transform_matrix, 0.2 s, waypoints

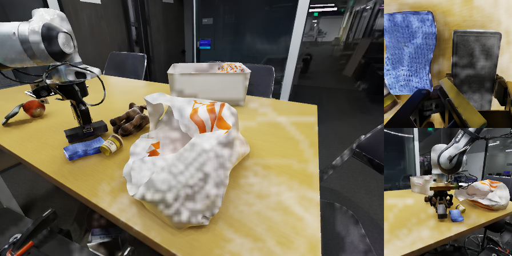R 445 271 37, -1 -5 -100, 43 90 -5, 49. Camera 70 -296 333, 81 37 -46, 41 -91 -1
matrix: -0.903 0.429 -0.014 0.445 0.429 0.902 -0.048 0.271 -0.008 -0.049 -0.999 0.037; gripper: 0.049

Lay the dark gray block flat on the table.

matrix: -0.894 0.447 0.002 0.452 0.447 0.894 -0.038 0.275 -0.019 -0.033 -0.999 0.021; gripper: 0.009
